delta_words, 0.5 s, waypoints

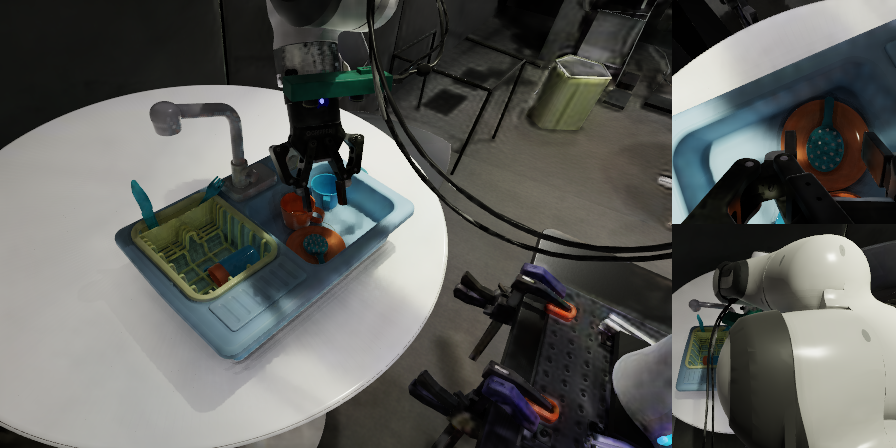R 25 413 463, 20 85 -49, -93 0 -38, 48. Camera 547, 7 70 71, 99 -10 0

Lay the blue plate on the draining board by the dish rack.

R right 73 up 8 away 136 tipaway 11 cw 14 tipleft 29 close 1
